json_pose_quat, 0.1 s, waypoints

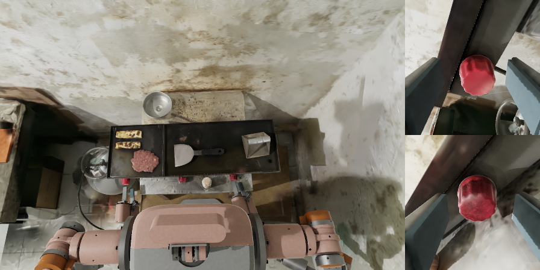R 239 -206 40, 96 22 -18, 1 -68 -74, 48. L 225 347 51, 100 5 -7, -5 -38 -92, 48. Camera 53 -39 1324, 34 0 -94, -3 -100 -1
{"right": {"position": [0.239, -0.206, 0.040], "rotation": [0.325, -0.732, 0.236, -0.550], "gripper": 0.048}, "left": {"position": [0.225, 0.347, 0.051], "rotation": [0.394, -0.618, 0.393, -0.555], "gripper": 0.048}}

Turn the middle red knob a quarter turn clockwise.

{"right": {"position": [0.224, -0.209, 0.044], "rotation": [0.324, -0.737, 0.232, -0.545], "gripper": 0.046}, "left": {"position": [0.219, 0.301, 0.063], "rotation": [0.285, -0.710, 0.330, -0.552], "gripper": 0.046}}
